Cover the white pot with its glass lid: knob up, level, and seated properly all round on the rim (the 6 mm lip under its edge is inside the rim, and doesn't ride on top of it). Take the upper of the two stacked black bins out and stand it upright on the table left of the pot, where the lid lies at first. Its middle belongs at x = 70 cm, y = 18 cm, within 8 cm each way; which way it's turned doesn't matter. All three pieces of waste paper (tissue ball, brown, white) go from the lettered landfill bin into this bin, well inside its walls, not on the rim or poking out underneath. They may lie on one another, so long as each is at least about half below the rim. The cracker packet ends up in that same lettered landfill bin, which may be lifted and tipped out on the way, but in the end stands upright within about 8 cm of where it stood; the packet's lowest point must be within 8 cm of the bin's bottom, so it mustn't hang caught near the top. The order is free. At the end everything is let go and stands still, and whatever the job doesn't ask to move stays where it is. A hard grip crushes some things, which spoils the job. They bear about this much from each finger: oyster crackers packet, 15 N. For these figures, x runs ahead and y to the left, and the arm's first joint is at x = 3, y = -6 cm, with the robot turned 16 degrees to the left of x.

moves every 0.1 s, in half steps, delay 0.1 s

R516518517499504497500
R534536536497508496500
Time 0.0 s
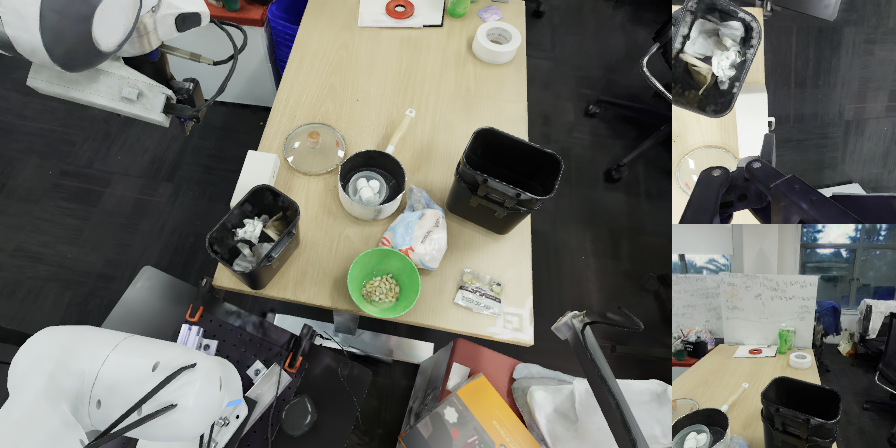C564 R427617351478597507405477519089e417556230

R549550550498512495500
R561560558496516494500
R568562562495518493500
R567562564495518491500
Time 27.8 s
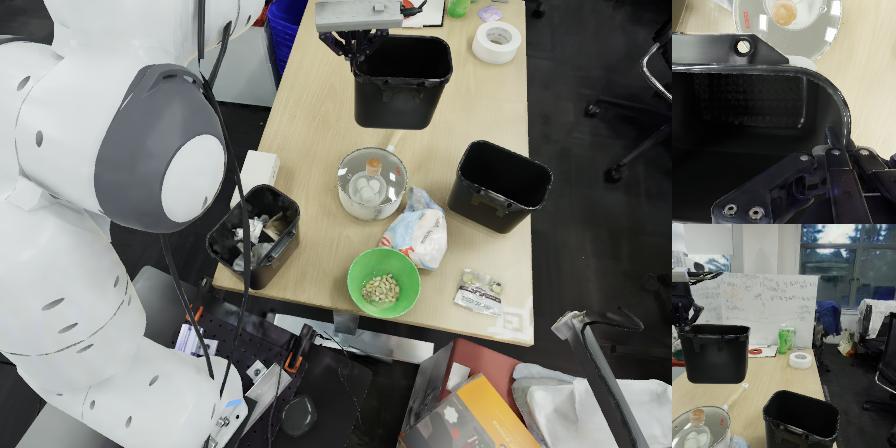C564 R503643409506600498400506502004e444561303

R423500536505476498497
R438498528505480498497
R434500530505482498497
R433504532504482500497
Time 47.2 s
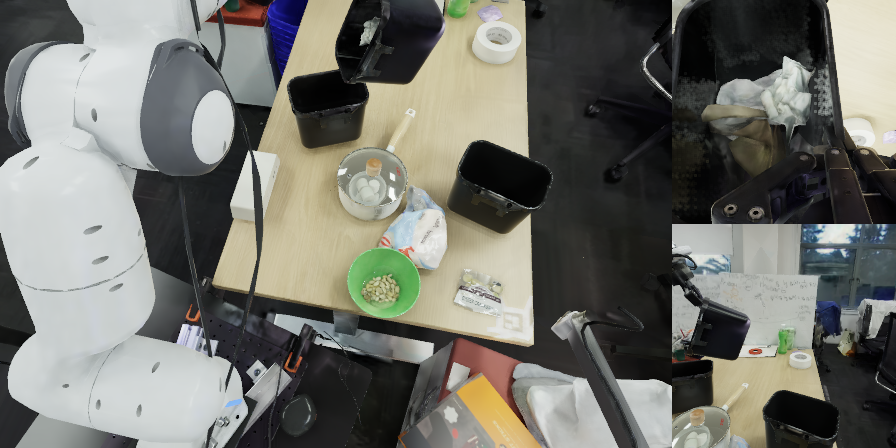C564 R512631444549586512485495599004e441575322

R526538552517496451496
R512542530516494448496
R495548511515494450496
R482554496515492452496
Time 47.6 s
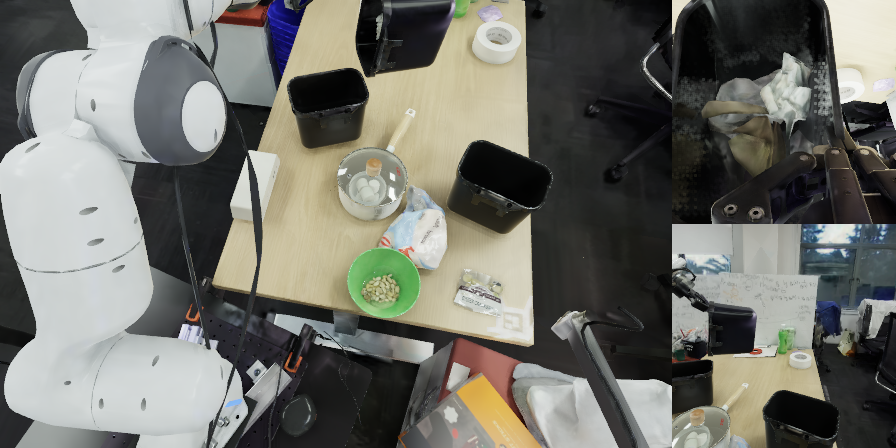C564 R516635453570569518484491598004e436580327

R470552488512492457496
R466548483511492463496
R468540484509494473496
R472532484506494478496
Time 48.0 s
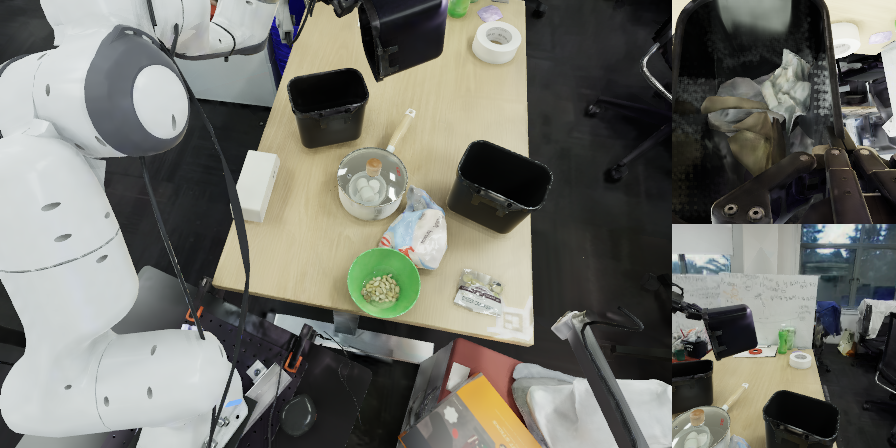C564 R513640453585547522481489597004e428579328

R477528487504494482496
R480526486504494482496
R486526487501494489496
R486526487499496488496
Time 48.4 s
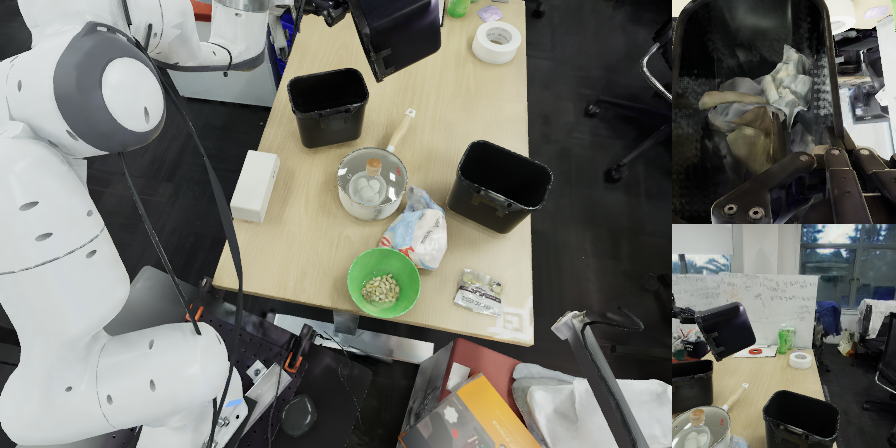C564 R509641452590535525478487597004e422579328

R487526485499496488496
R489524486498498490496
R487528485499498488496
R485528484500498487496
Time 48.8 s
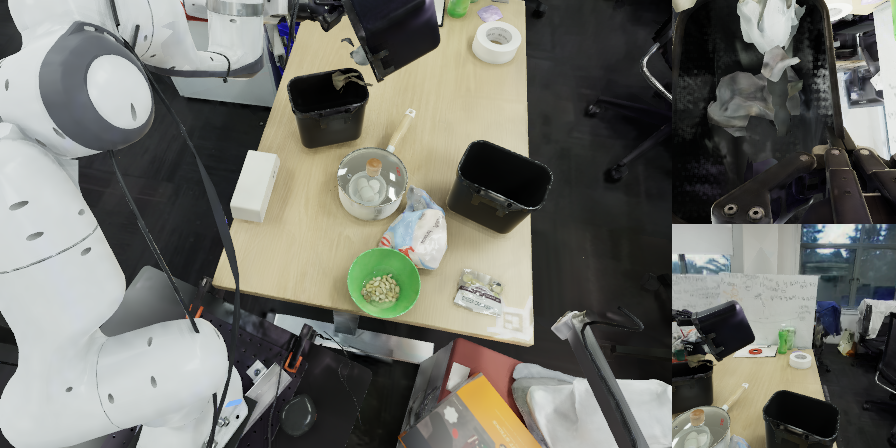C564 R507641452592529527477486596004e419580328

R487528485499498488496
R492528485496498494496
R497526488
R502522487
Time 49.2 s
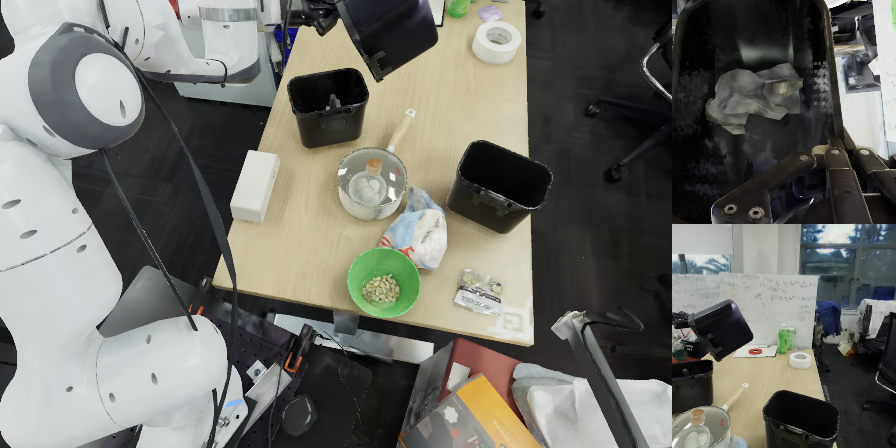C564 R505642451594523527476486596004e416581328

R504522487495498502496
R503522488495498502496
R501520489
R498516495
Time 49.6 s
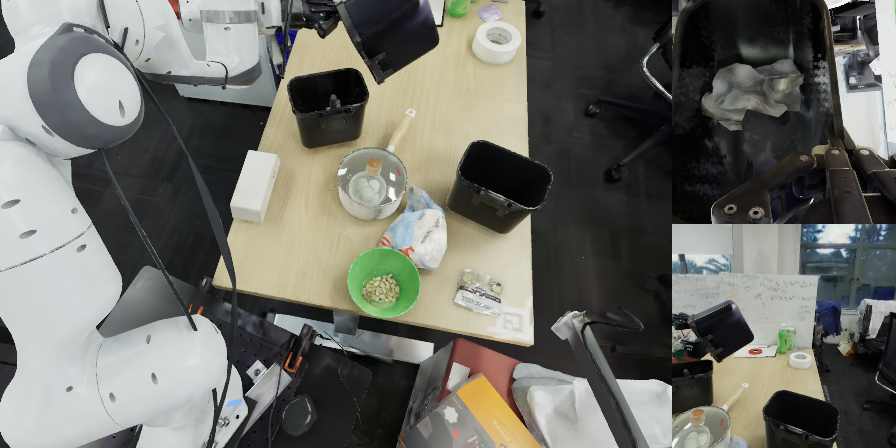C564 R505643450594523527476487596004e416581328

R496510498
R496504503
hold
hold
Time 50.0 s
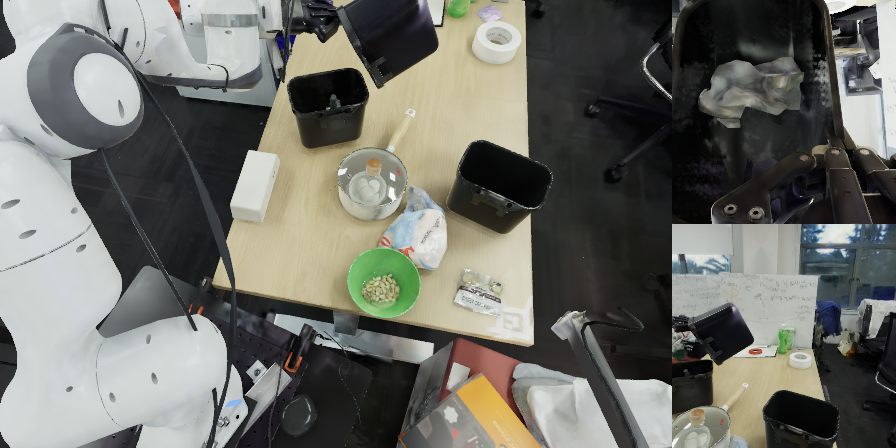C564 R505645450593523527475488596004e416581328

hold
hold
R501496498
hold
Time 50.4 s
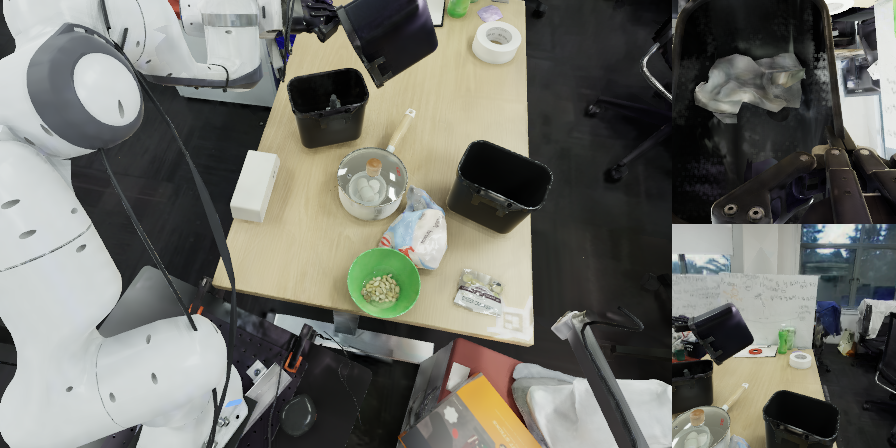C564 R505645450593524527475488596004e416581328

hold
hold
hold
hold
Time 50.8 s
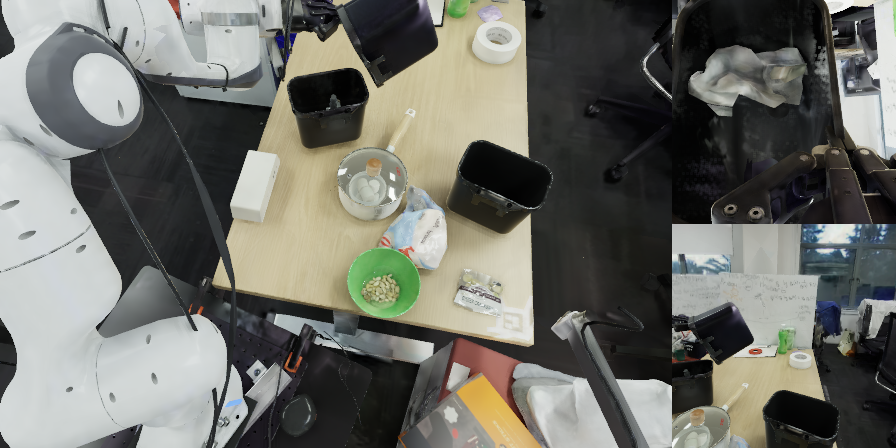C564 R505645450593524527475488596004e416581328

hold
hold
hold
hold
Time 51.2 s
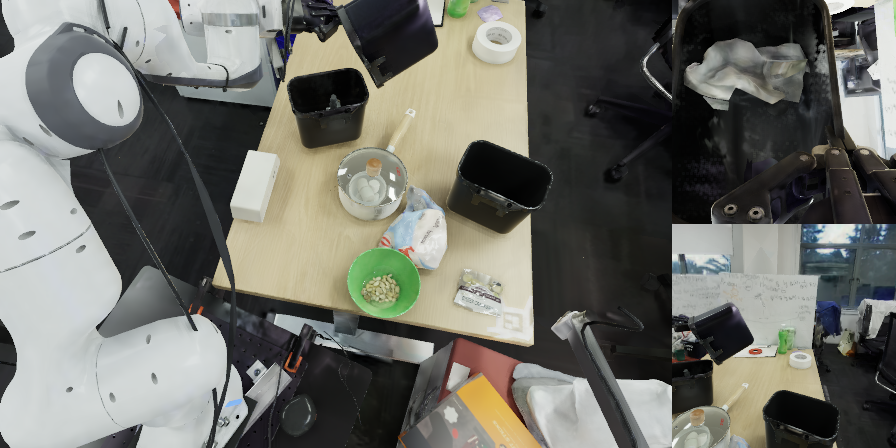C564 R505645450593524527475488596004e416580328

hold
R480500490500502504496
R460500481501502512496
R442504474503502512496
R432510467505502513496
R429516463506502512496
R432522461505504509496
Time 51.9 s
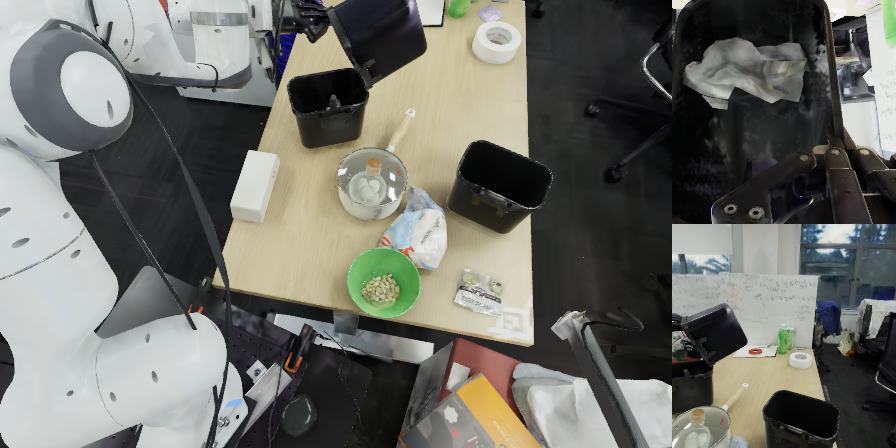C564 R498645448591528530474485595004e415577325

R439518461504504506496
R444512464503506504496
R449504468502506501496
R451498472501506498496
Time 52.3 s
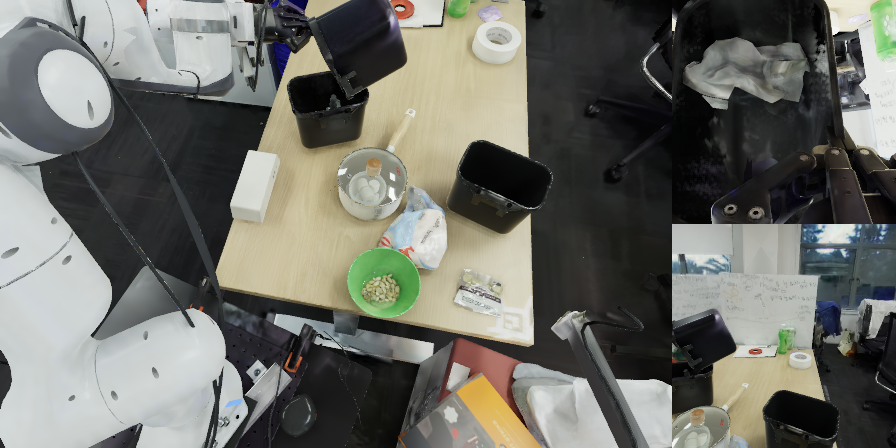C564 R488648445590531531473483595004e412574321

R452496475501506498496
R454496476501506498496
R454496476501506498496
R455494474501506498496
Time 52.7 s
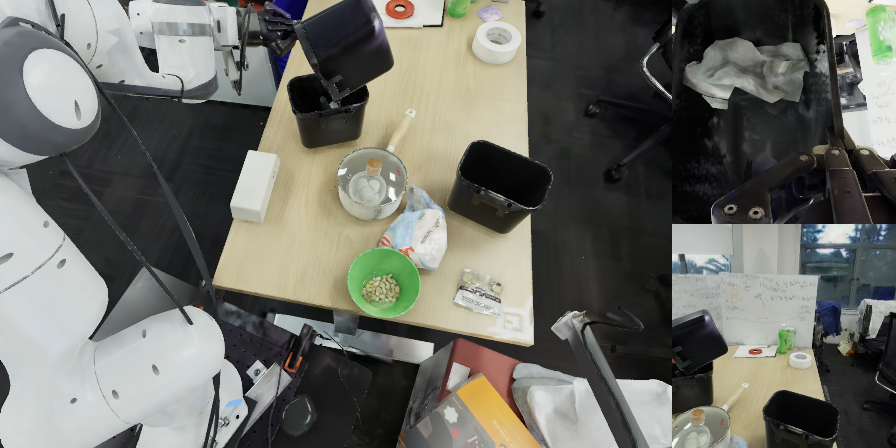C564 R481649443590531531473483595004e409572319

R455494474501508498496
R455496474501508498496
R455498474503508499496
R455500474502508501496
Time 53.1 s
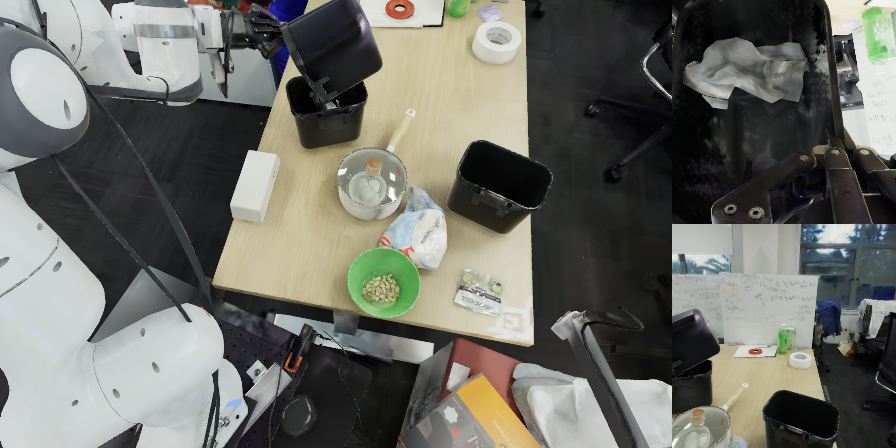C564 R474648441590530532472483595004e408571317

R486484482500508500496
R517466493498510499496
R555462502496510498496
R581460512493510497496
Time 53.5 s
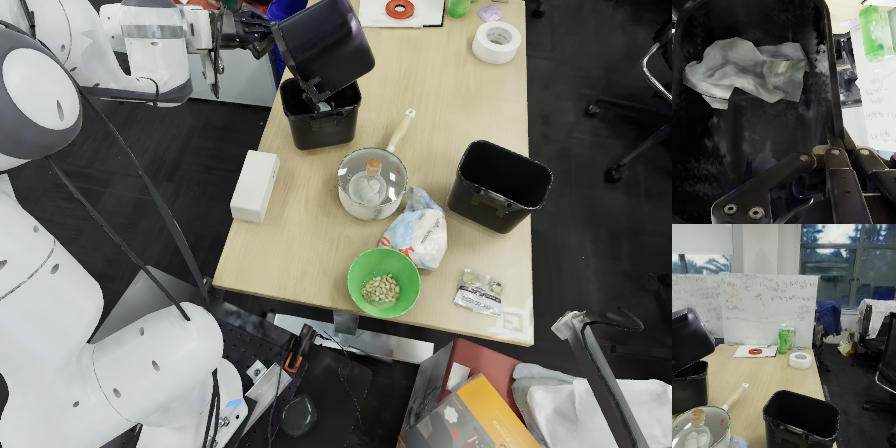C564 R471646440590530531473482595004e407570316

R571470514493508497496
R573484524494508495496
R573496533492506494496
R567502537493504492496
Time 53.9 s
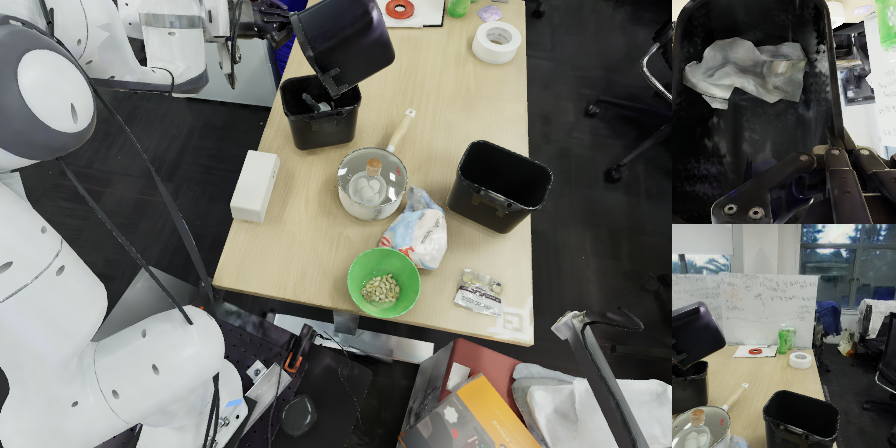C564 R482641440592529528476485596004e411570317

R567506541493504492496
R562508541494504490496
R556506540494504490496
R548506539495504491496
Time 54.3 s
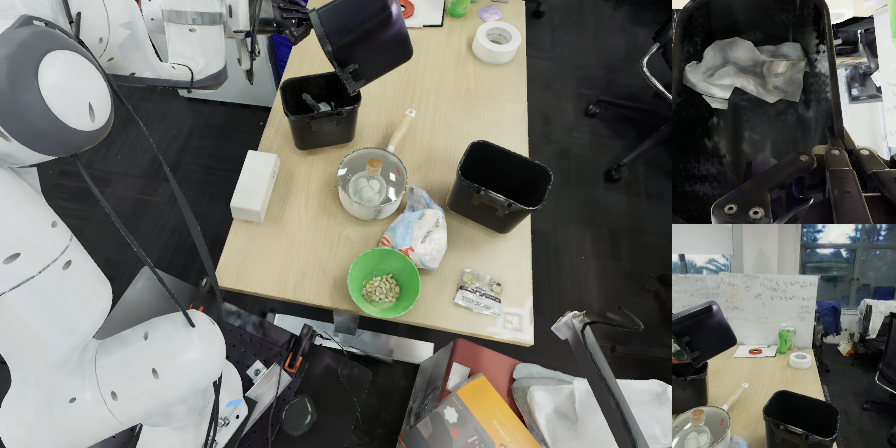C564 R491641442592528526477487596004e413572320

R536504535495502493496
R531504533496502494496
R525504530495502496496
R524504529495502496496
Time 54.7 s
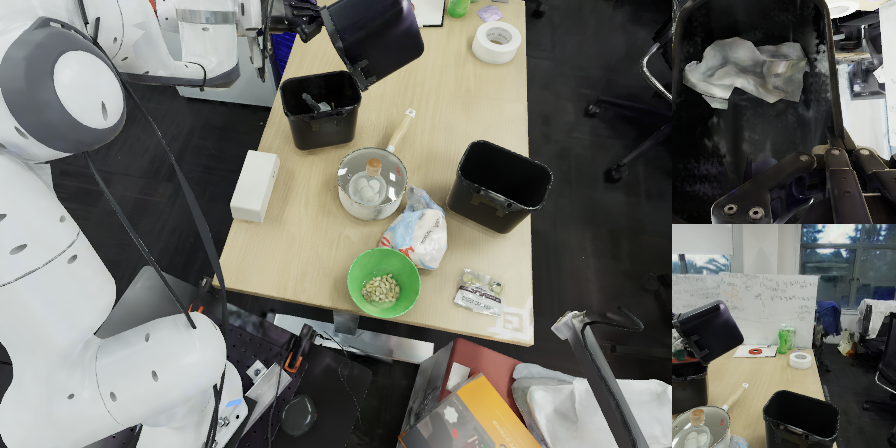C564 R497642445593526525477489597004e414575323

R525504527495502496496
R525506527495502496496
R525506526495502496496
R519506525
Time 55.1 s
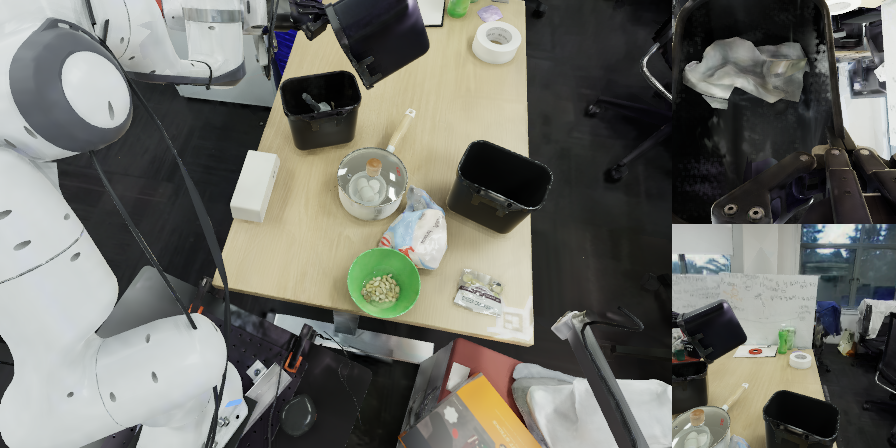C564 R500641446594525525477490597004e415576324

R512506521
R508506520
R505506518
R505506518
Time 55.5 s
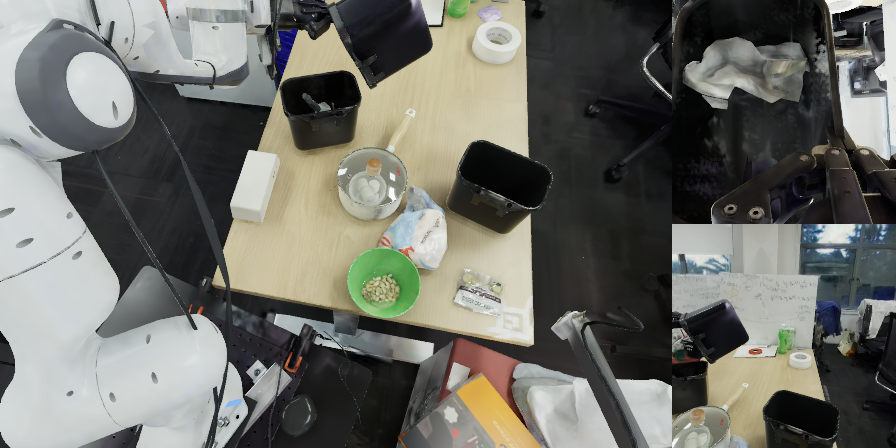C564 R501642446594524524477490597004e416577325

R505506518
R506506516
R503506512
R503504508
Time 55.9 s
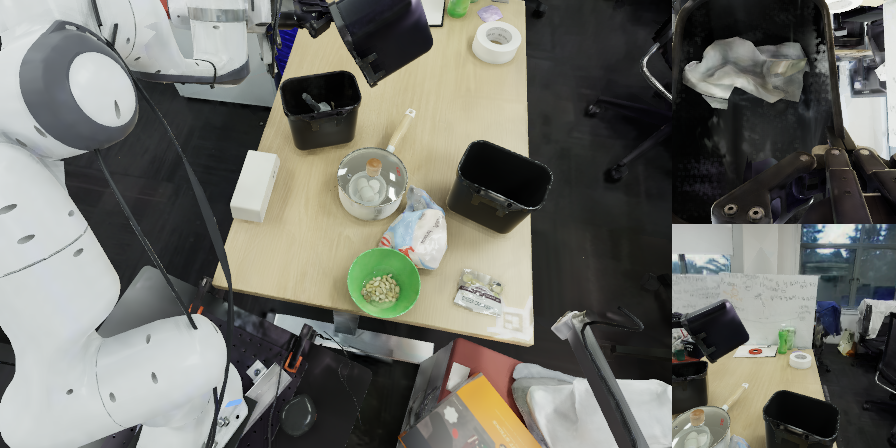C564 R501642448594524524478491597004e415579327

hold
hold
R502496496
R500496496
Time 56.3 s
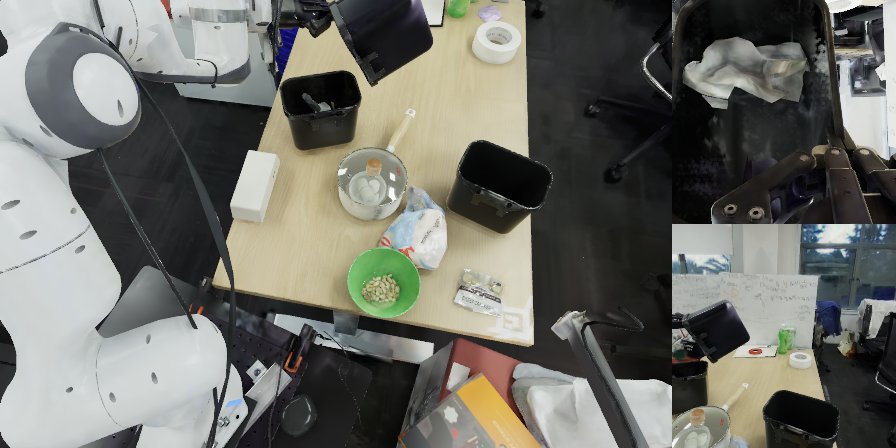C564 R502643449594523524478492597004e415581328

R498498495
R498500495
R498500495
R498500495
R498500495
R498500495
R484504488501504494496
R470508479502506486496
R461512475503508479496
R454514476506508474496
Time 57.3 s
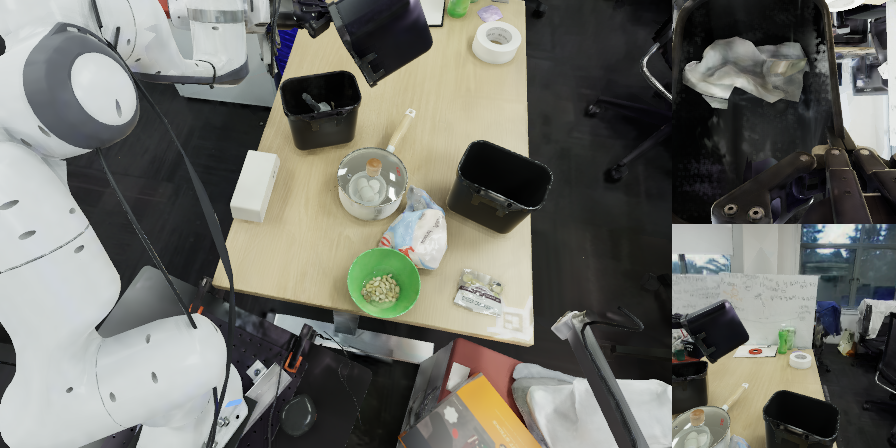C564 R500643448595522522479493598004e414581328

R461510484508504470496
R471508491509502469496
R480504495509500469496
R484502497509500469496
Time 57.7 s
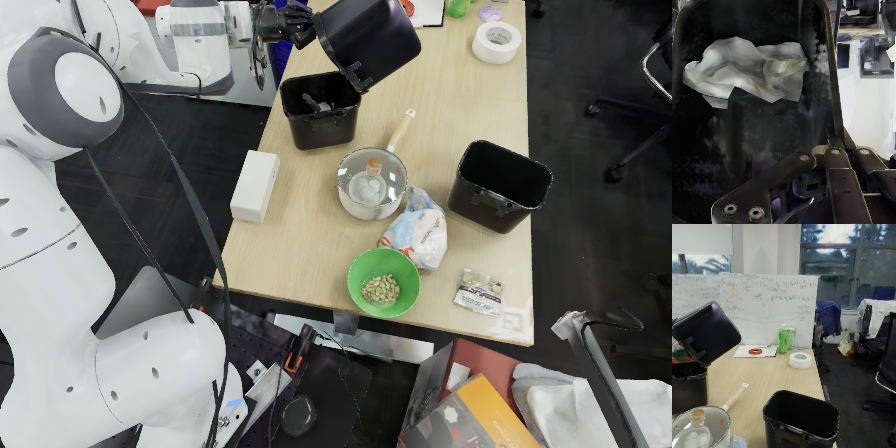C564 R494646445597513519481494598004e409583329

R484498497509500469496
R483496498509498471496
R484494501509498473496
R484494501510498474496
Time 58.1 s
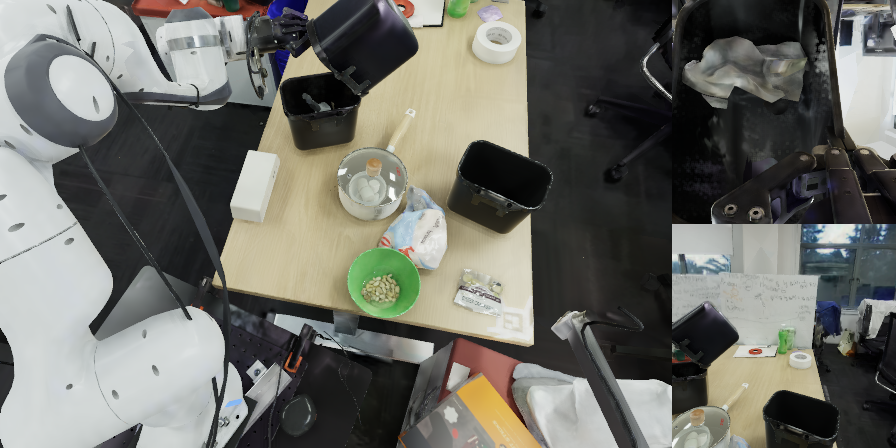C564 R491648444598503519481495598004e405587330

R484494501510498474496
R485492504510496476496
R488490507508496479496
R492488507506496483496
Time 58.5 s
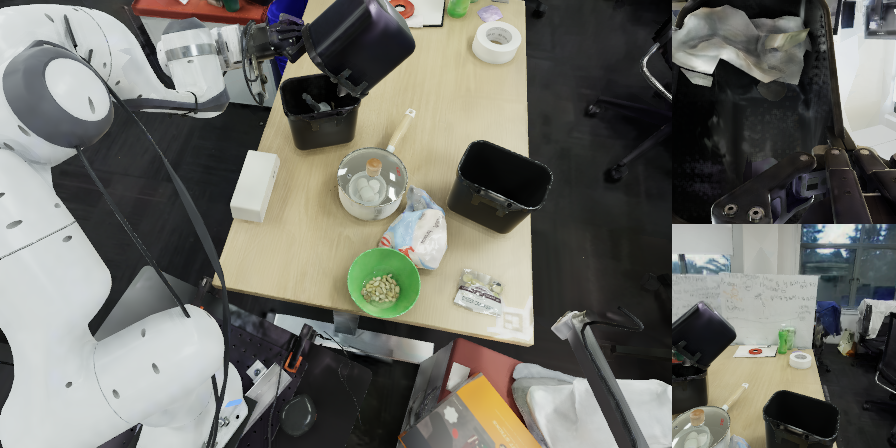C564 R489649443598496518482495598004e403590331

R496486509507496486496
R497484510506496487496
R497484510508496488496
R496484509508496488496
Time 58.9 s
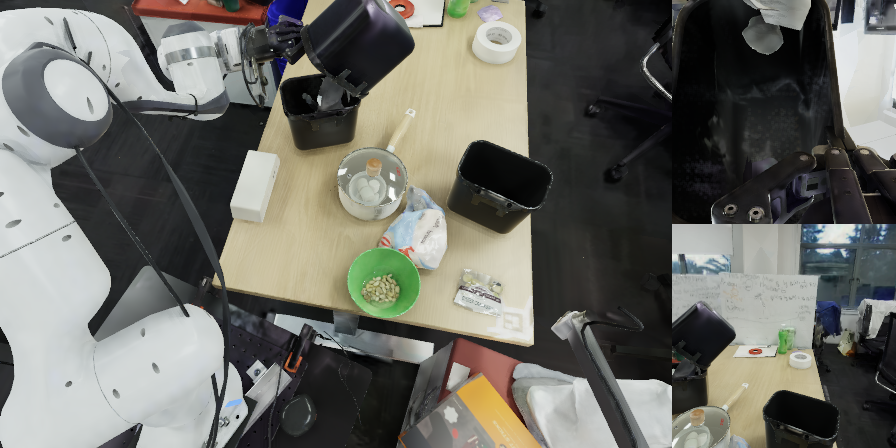C564 R489649443598495518481495598004e402591331

R496488509507498490496
R495494506503498493496
R497498505
hold
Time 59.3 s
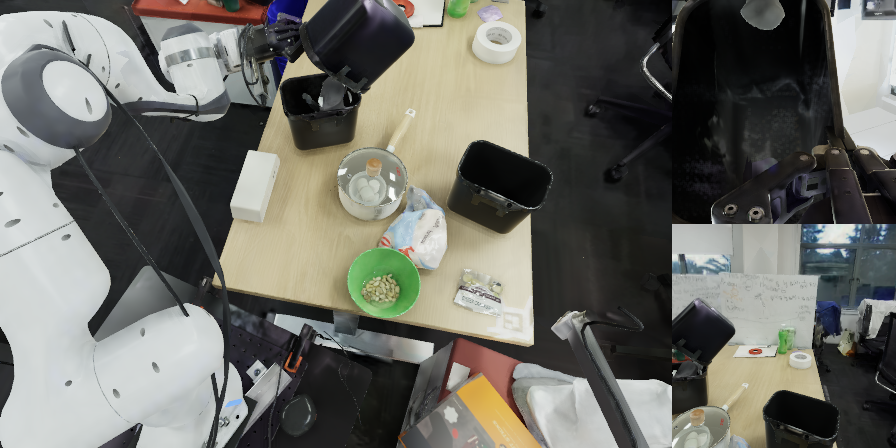C564 R489648444597489520480493598004e401592332

hold
hold
hold
hold
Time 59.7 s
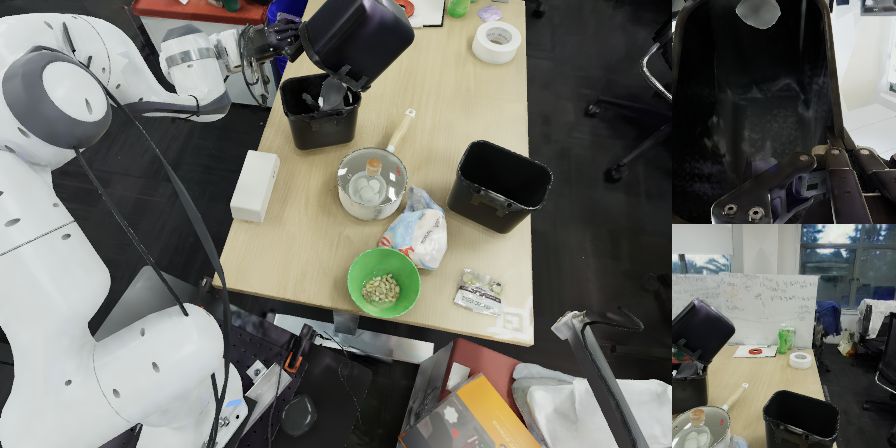C564 R489647445597488520479493598004e401593332

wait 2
R517478502496500518496
R532454502493500532496
R547432505488500548496
R557416501486500560496
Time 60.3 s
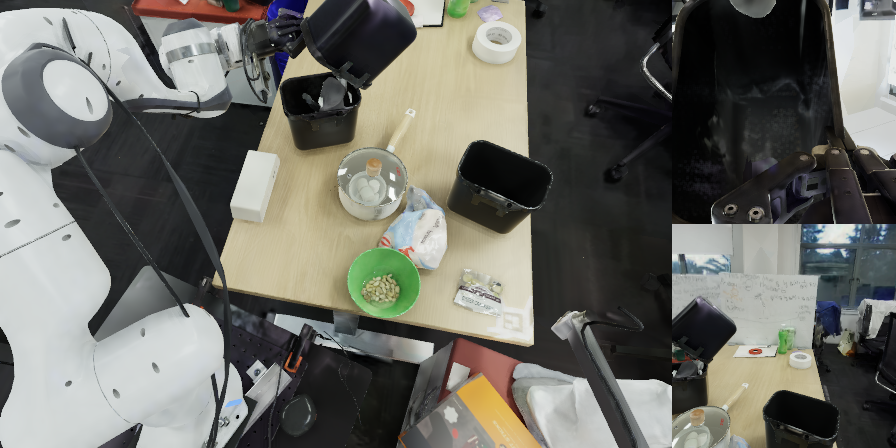C564 R491644445598492520479493598004e403590331

R549422499486500566496
R535436497486498566496
R516456499484496566496
R503468504485496564496
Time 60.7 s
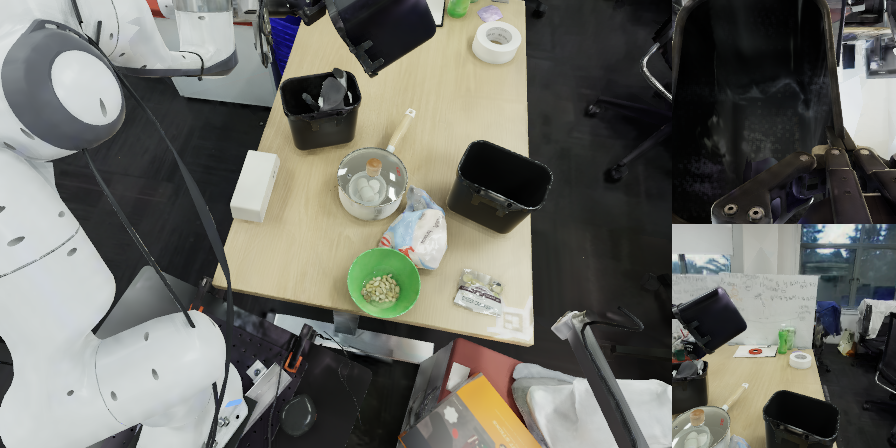C564 R501631446596520517484493598004e413578325

R498474508485494564496
R497472510487494563496
R497472510488492561496
R497470507489492559496
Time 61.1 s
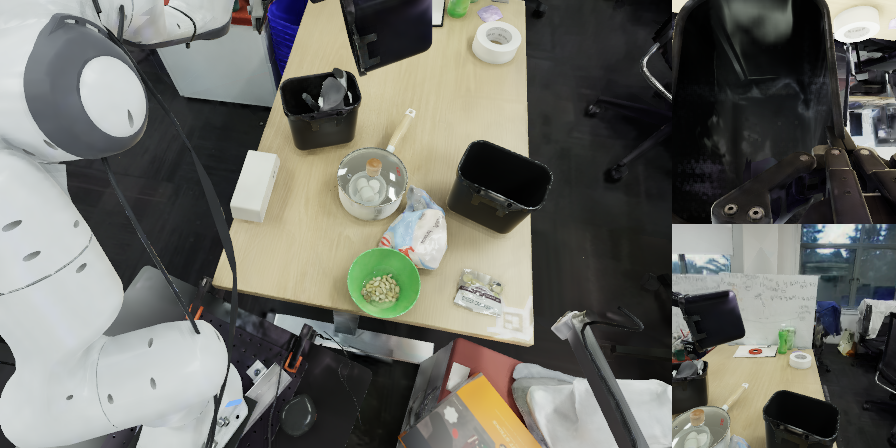C564 R503626445586549514487495599004e422572321

R494472499487492558496
R488474492487494558496
R474478467485486555496
R460480445483480554496
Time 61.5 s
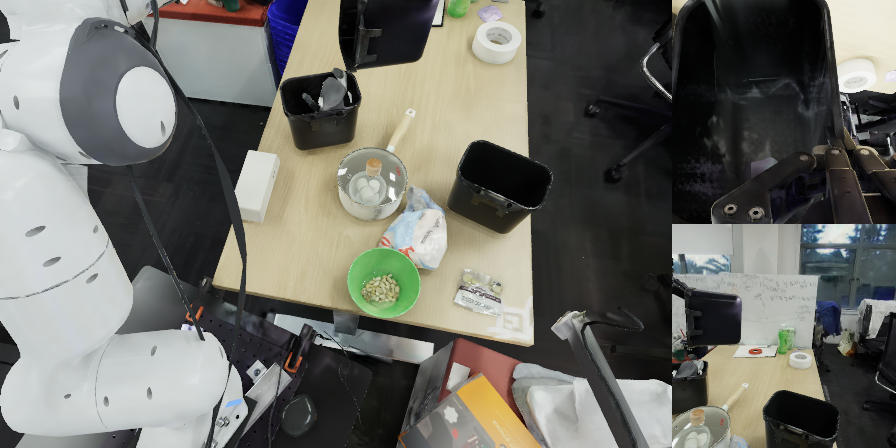C564 R505623443569571511487497599004e429571319

R447488426483476549496
R438494412484476546496
R435500413487478540496
R433506405487478540496
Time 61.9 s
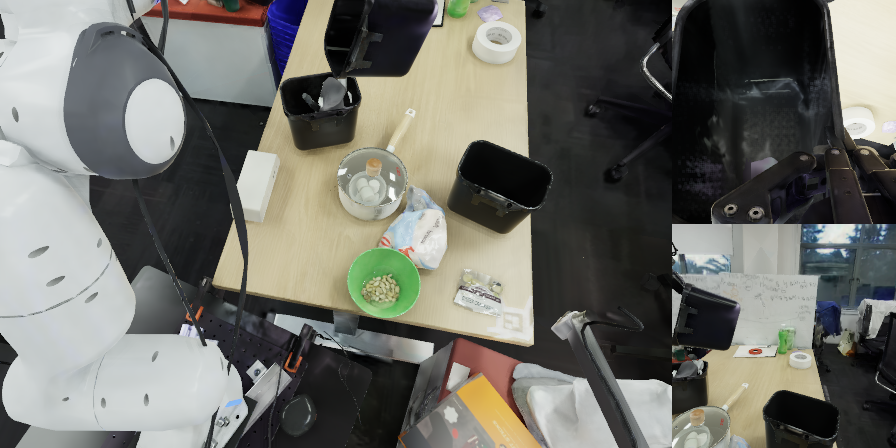C564 R502620435552585509479502598004e433566314

R430510402487476540496
R436510407489478537496
R435508404489478537496
R433508401488478539496
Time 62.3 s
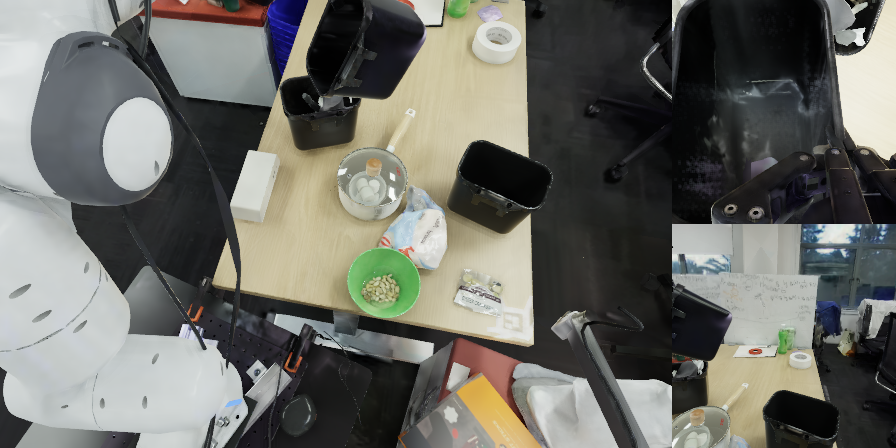C564 R497621424538592507471505596004e433561306

R435506409489480537496
R435508409490480539496
R434510408490478539496
R437512419492480536496
